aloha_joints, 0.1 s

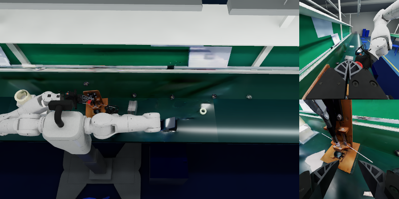R joints -32 -6 -33 -138 63 -3 -34, 259 -144 123, 62 41 -67, 48 -87 -9, 53. L joints 74 -29 -47 -135 -47 17 -23, 269 -55 322, 16 -95 -26, -99 -17 -1, 0. Camera -487 -469 1817, 45 0 -89, 1 -100 1
[1.294, -0.506, -0.827, -2.362, -0.826, 0.301, -0.406, 0.00, -0.564, -0.102, -0.576, -2.416, 1.093, -0.052, -0.598, 0.59]

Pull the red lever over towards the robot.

[1.317, -0.499, -0.814, -2.372, -0.806, 0.287, -0.393, 0.00, -0.564, -0.102, -0.576, -2.416, 1.093, -0.052, -0.598, 0.60]
